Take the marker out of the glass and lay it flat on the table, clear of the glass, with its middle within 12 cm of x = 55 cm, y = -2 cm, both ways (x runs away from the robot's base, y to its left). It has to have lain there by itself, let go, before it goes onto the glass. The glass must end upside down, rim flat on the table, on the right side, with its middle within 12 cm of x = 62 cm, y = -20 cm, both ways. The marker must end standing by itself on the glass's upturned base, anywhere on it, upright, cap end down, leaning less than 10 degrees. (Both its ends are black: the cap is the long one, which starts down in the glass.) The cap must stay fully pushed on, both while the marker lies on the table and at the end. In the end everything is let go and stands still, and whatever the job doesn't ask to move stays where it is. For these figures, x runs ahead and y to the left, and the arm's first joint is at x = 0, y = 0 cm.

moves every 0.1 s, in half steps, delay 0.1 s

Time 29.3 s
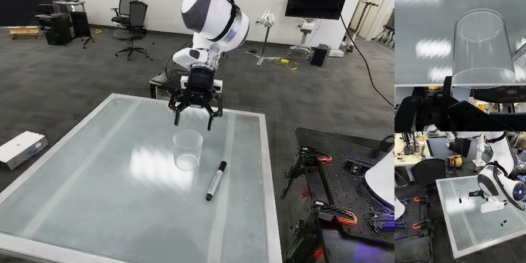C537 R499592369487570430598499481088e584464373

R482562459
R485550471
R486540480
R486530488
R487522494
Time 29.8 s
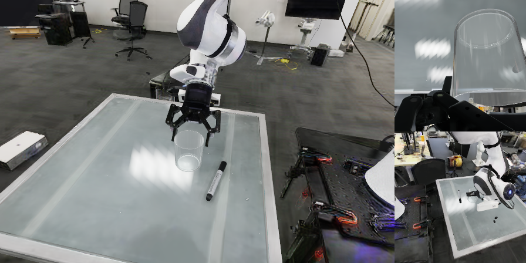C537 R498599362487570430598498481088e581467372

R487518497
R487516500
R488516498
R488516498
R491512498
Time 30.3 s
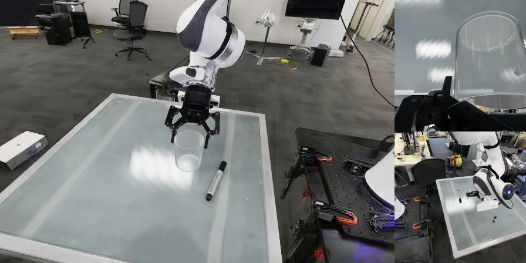C537 R497600362487570430598499481088e580467372

R492508501
R493502502
R493498505
R495498503
hold
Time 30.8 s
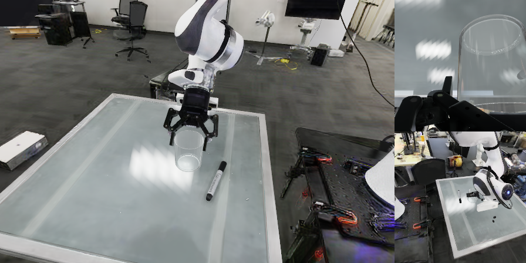C537 R496602362487571431598500481088e579468372

hold
hold
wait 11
R503498500500500500460
R503498500500500500460
R503498500500500500460
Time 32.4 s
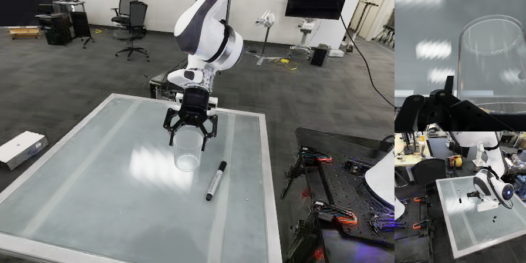C537 R496602362487571431598500481083e579468372

R503498500500500500460
R503498500500500500460
R503498500500500500460
R503478500
R503458500
R504428508513500498490
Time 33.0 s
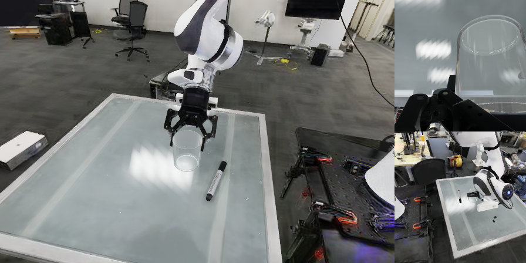C537 R496601362487571430598500481081e580468372

R504402519525502495490
R513406534546504489490
R521420544564506486490
R524448549575506485490
R526468550578508485490
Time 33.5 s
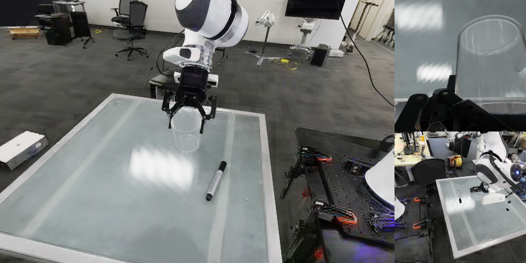C537 R495589368490583446598499480081e586460365

R526484553578508485490
R523496559578508485490
R519502561580508486490
R512504560578508488490
R508506556576506488490
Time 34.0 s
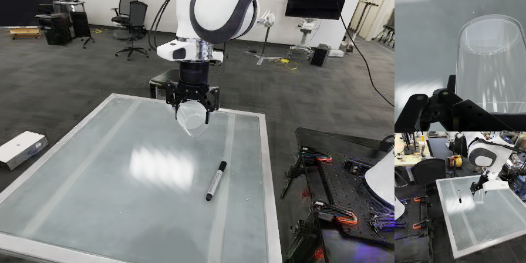C537 R500589379502600492597496475081e589454354

R503508552574506489490
R499516551573506488490
R497524550574506487490
R494536547572506483490
R486542548572504483490
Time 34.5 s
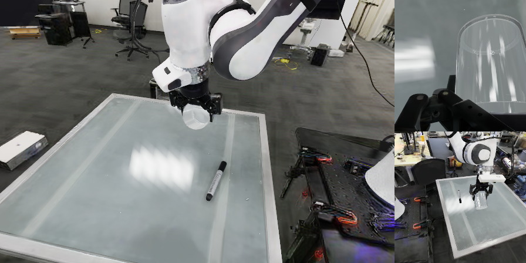C537 R505592389514592537595497470081e584457346

R478558542561502486490
R473572538550500490490
R472568526534500494490
R473558519523498498490
R473538514513498500490
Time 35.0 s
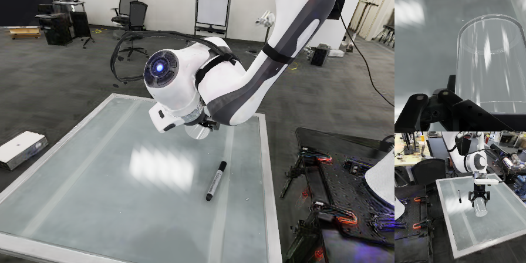C537 R506604395524575561594498466080e572468337

R474522506509496502490
R475508502507496504490
R477500499505496504490
R481498497505496504490
R481498497505496504490
